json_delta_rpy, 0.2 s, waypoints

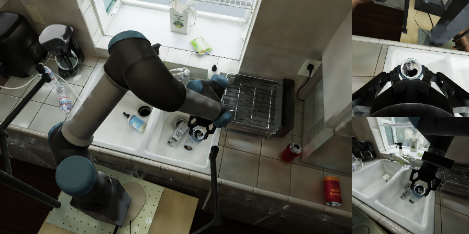R 394 -332 107, -57 15 -81, -3 98 20, 63. Camera -156 -377 1210, 48 14 -86, 26 -97 0

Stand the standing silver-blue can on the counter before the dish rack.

{"arm": {"position": {"x": 10.2, "y": -35.2, "z": 32.6}, "rotation": {"roll": -2.5, "pitch": 2.4, "yaw": -22.9}}}
